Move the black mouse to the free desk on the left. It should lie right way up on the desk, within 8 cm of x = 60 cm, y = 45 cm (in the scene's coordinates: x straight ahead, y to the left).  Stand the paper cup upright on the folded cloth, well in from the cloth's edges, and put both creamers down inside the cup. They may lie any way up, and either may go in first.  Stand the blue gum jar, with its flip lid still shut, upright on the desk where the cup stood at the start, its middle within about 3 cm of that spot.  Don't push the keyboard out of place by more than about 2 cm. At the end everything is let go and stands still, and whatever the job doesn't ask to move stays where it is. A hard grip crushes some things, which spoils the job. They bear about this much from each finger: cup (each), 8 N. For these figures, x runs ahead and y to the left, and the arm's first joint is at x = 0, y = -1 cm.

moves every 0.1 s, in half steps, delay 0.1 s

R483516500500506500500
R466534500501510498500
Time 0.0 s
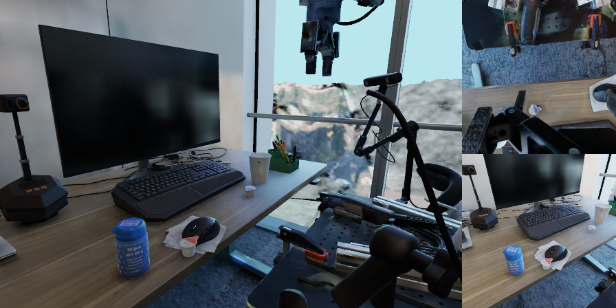C513 R554492408501600498434499425088e644406332

R436560492503524499500
R413584485501534498500
R398602475500548500500
R392610473498558499500
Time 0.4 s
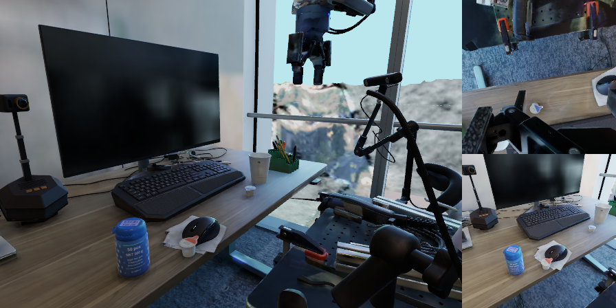C513 R545501407501600500424501435088e637404336

R394610474497566501500
R396606474497568501500
R402598477497570501500
R403592479497572501500
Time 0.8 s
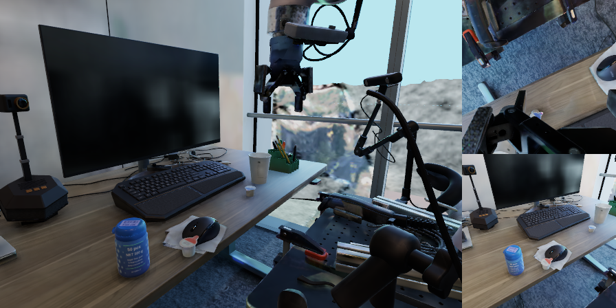C513 R530517403500600501407500462088e623402345

R404588482497572501500
R403586484497572501500
R403588486498572499500
R401590489499572497500
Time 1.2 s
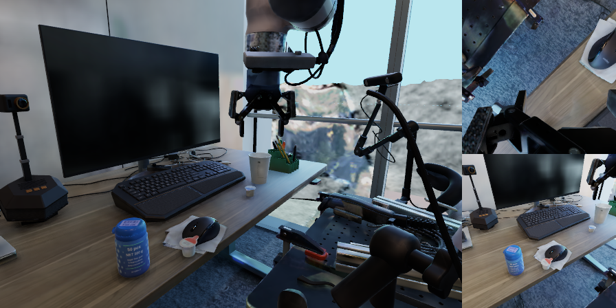C513 R517529399499600500400499497088e610403354

R397596488499570497500
R394600486499570497500
R389606482498570499500
R384610478500570500500
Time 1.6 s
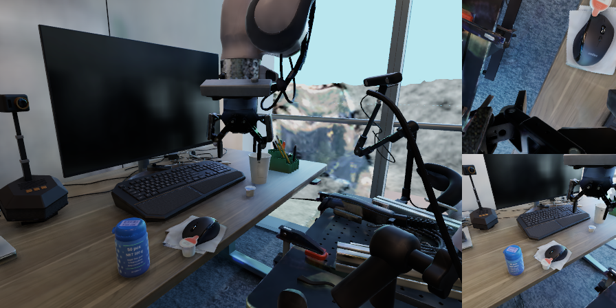C513 R504543396499600500405500532088e595408365

R388606480501562498500
R395600483501554498500
R417580487501540498500
R436560492501530498500
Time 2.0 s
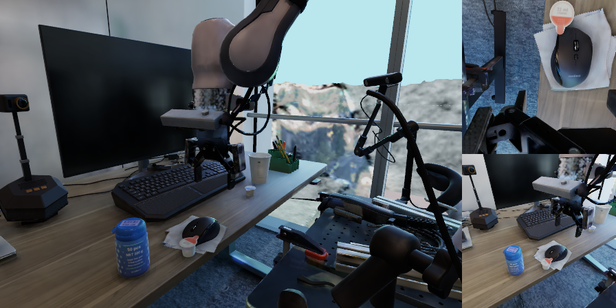C513 R490557392500600499418500557088e581416372

R460534499503518499500
R476516506503510499500
R488504508504506500500
R495500507
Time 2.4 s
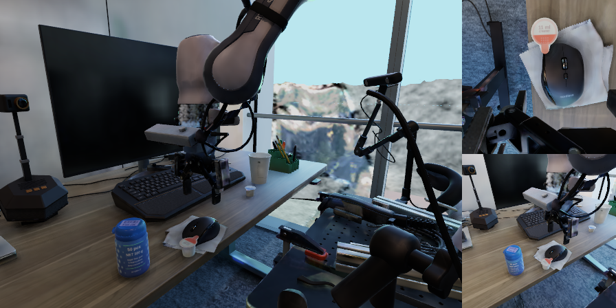C513 R485561391500600498422501563088e574421373

R498500506
hold
hold
hold
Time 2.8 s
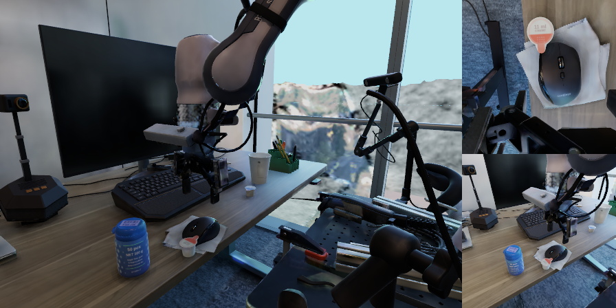C513 R485561392500600500423500564088e574421373

hold
hold
hold
hold
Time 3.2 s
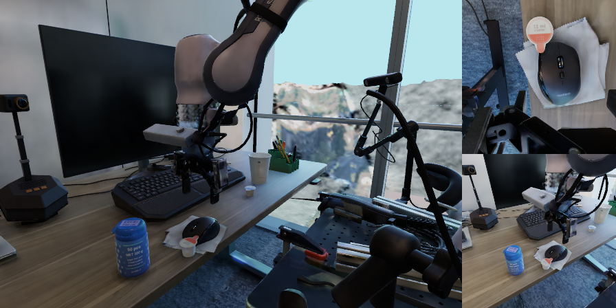C513 R485561392500600500423500564088e573422373

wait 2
R498514506498496499500
R495526513498490499500
R496552516500482500500
R494572515500472500500
R496584511497476501500
R496588505497482503500
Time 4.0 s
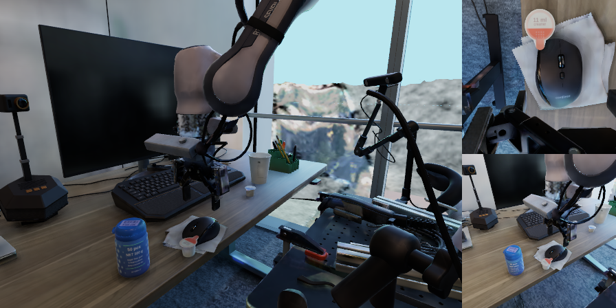C513 R485569393502600501419501558088e570425375

R495572502497488503500
R496556500499492504500
R496540500499494504500
R496530499500494504500
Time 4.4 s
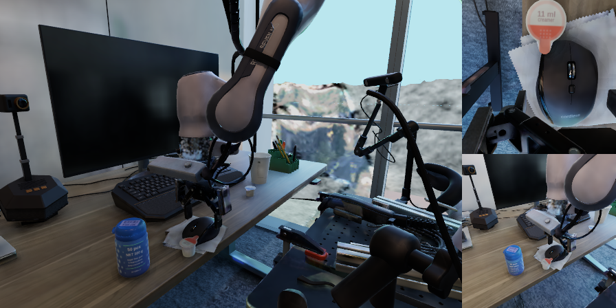C513 R486580394502600500417501556088e566431378

R496518500501494503500
R496510500501494503500
R496502500
R496498500
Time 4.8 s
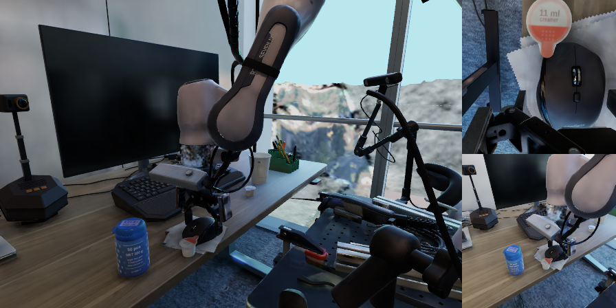C513 R486582393502600500417501555088e564433378

R496498500
hold
hold
hold
hold
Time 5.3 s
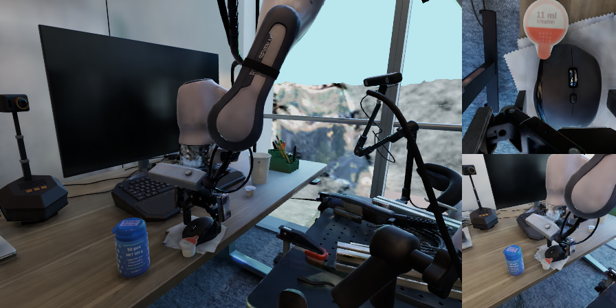C513 R485582394500600501416500554088e564433378

hold
R504500500
R505500498
R505500498
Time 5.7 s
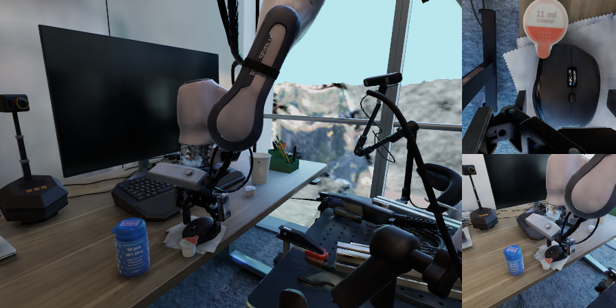C513 R485582394500600501416500553088e564433378

R503500497
hold
hold
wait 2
R500498500498502499460
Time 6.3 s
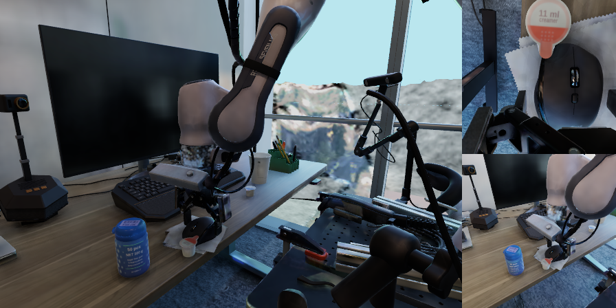C513 R486582394500600501415500553088e564433378

R500498500498502499460
R500498500498502499460
R500498500498502499460
R500498500500500500460
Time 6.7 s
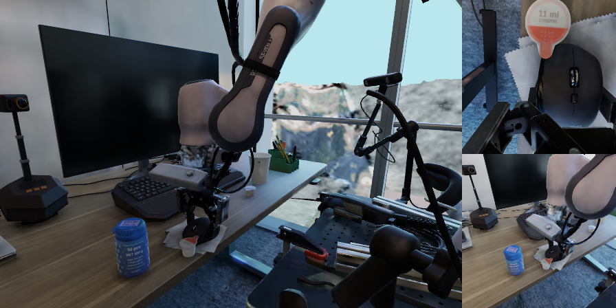C513 R486582393500600500416500554067e564433378

R500498500500500500460
R501486513500500500460
R503474525
R504446538
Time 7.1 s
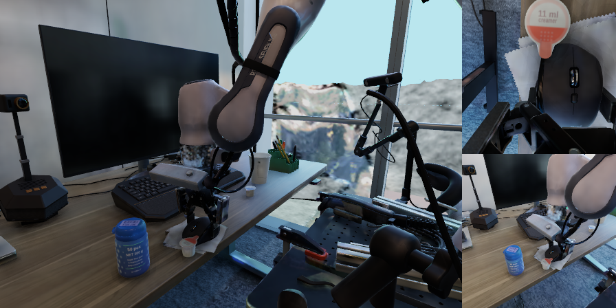C513 R486582394500600500416500554067e565432378

R503420546
R498386527501494498490
R492360503499490497490
R462358459499484497490
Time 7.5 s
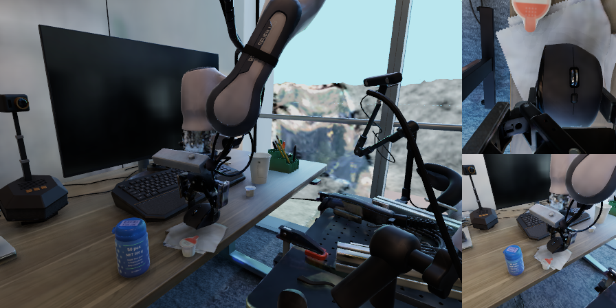C513 R485571400499600500415499553067e569427377

R437366426499478497490
R410392396501474498490
R390418380501472498490
R378442373501470496490
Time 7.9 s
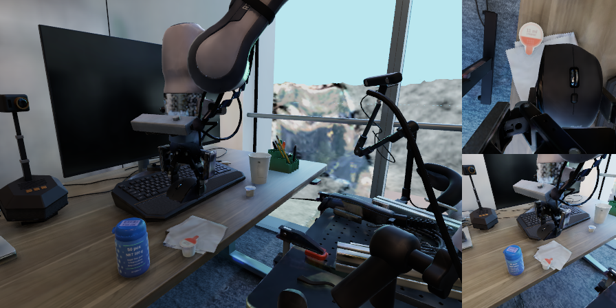C513 R474553387499600500409499542067e572422372

R372458372500468496490
R363476378500468496490
R355488381501468498490
R349510385501468498490
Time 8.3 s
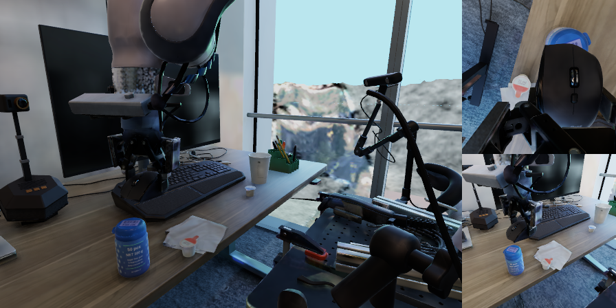C513 R457545365499600499404499527067e565427365

R344528388503468497490
R355558405503472497490
R366584420505476498490
R396624453505482498490
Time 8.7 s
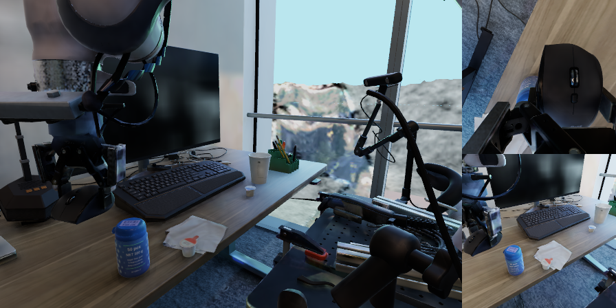C513 R439548346500600498401500511067e553441359

R422654480505484498490
R450660506507490498490
R471652519506496500490
R479616522507498503490
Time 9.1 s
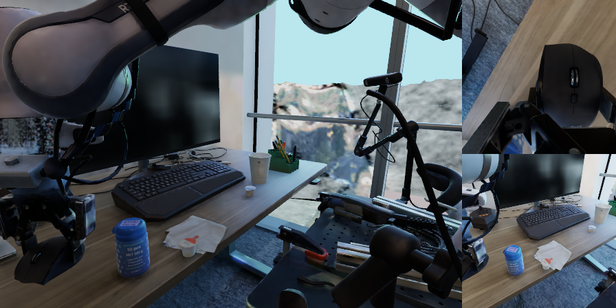C513 R433570341502600497400502505067e544459355

R484582519507500505490
R485552518507500505490
R488536515507500503490
R488522515507498503490
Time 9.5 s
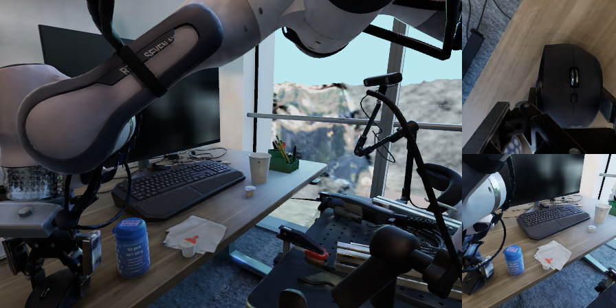C513 R433580342502600497400502505067e542466355

R488516515507498503490
R488512515507498503490
R488510515509500504490
R488510515509500504522
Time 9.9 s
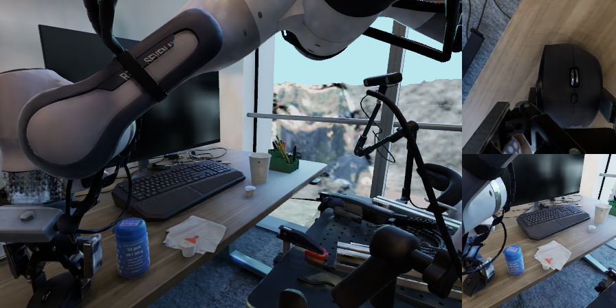C513 R433581342502600497400502504067e542467355

R489510511507500503522
R491508505504502501522
R494506504502504501515
R499504502502504501506
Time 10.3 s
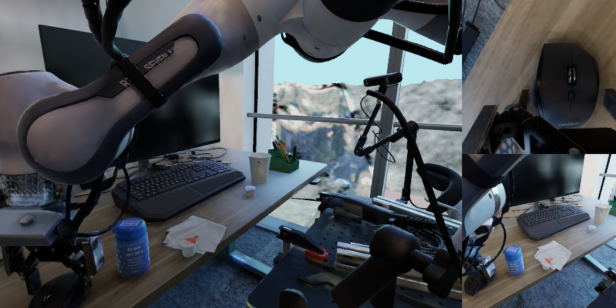C513 R432582343500600500400500503089e541469355

hold
hold
hold
hold
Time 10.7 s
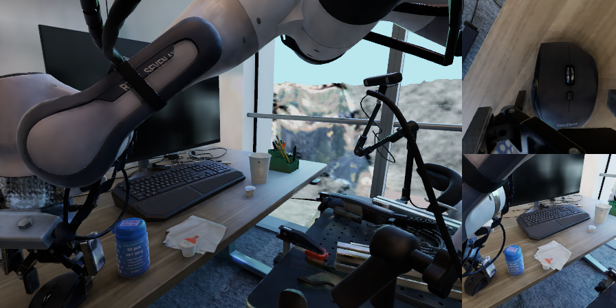C513 R432582343500600501400500505088e541469354

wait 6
R508480501
R514460501
R518426503498500499500
R522398504
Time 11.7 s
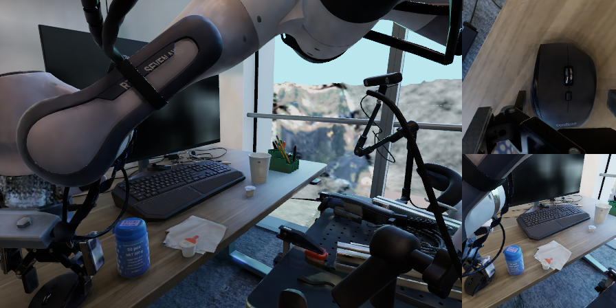C513 R431580343499600501400499505088e542466355

R533366515493508497500
R546346525488516497500
R572346547481522495500
R594350567476526495500
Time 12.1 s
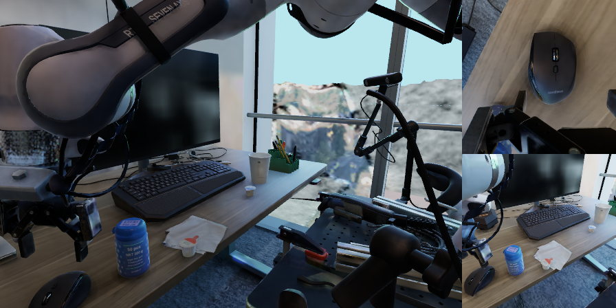C513 R431562347496600499401496510088e547453358

R616372588474530494500
R630392600471532497500
R639414606470534501500
R639432606470534505500
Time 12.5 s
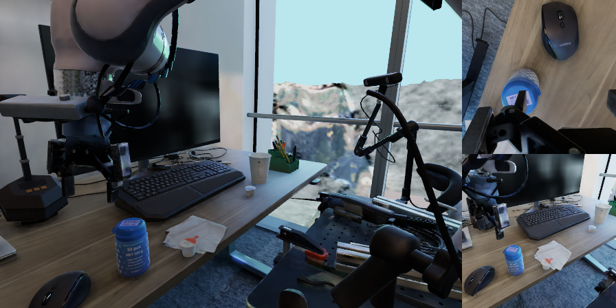C513 R444545364495599488404499529088e558436367

R640446609468534509500
R638452608469536514500
R635458606470538516500
R632462607471540519500
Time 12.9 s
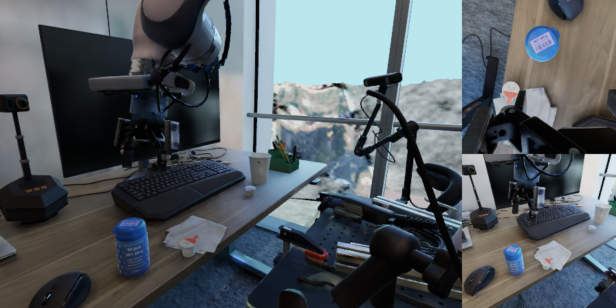C513 R462540385487596475413501549088e573423375

R627466608472542521500
R623468608473542524500
R620472609475544527500
R615474612478544530500
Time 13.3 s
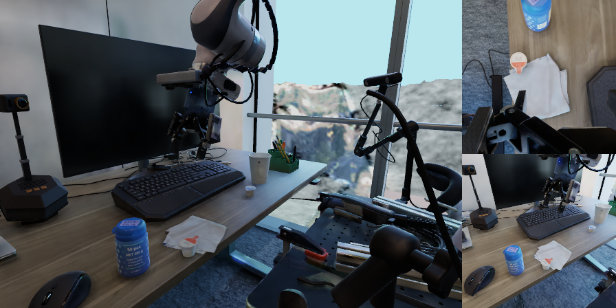C513 R480538405471590467428502569088e587415379

R611478612479544531500
R606480614483544532500
R601482615484544535500
R599484620486544535500
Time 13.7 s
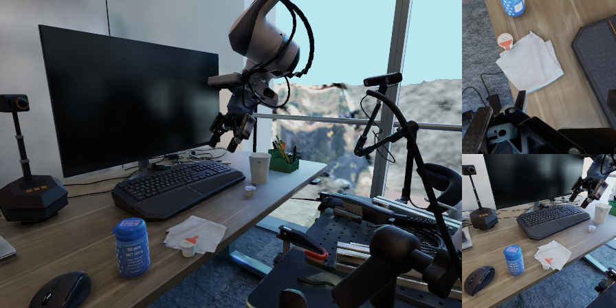C513 R499538425451581468448503586088e597412382

R598486622490544537500
R594486623490542537500
R591488624492540538500
R586490626494538538500
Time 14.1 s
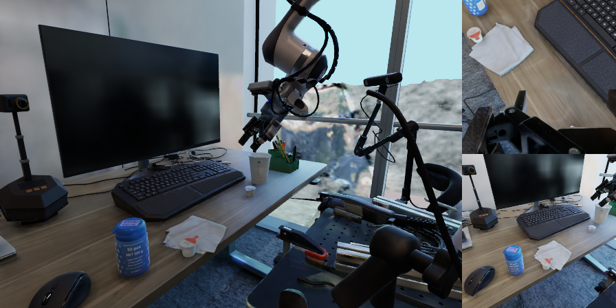C513 R517540445433571479472502596088e604412386

R582500631497538540500
R579512634497536540500
R574526641500534539500
R571536648503532537500
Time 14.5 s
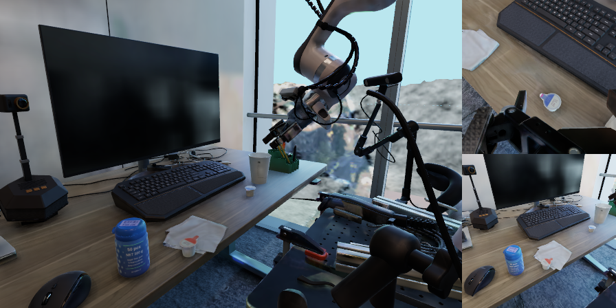C513 R535543463421560493493503600088e611415393

R562554649505530536500
R556568647508528535500
R540584623507524531500
R526594603509520527500
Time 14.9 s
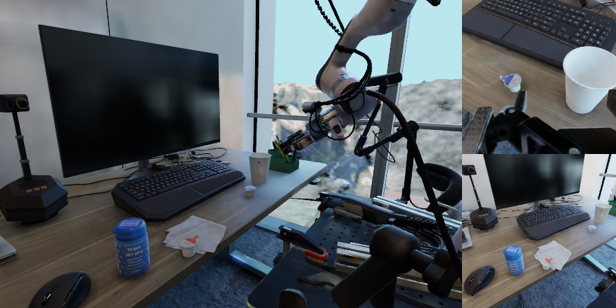C513 R547553480414551507509503600088e615423404

R519586572508516523500
R500500500500500500500
R500500500500500500500
R502488494
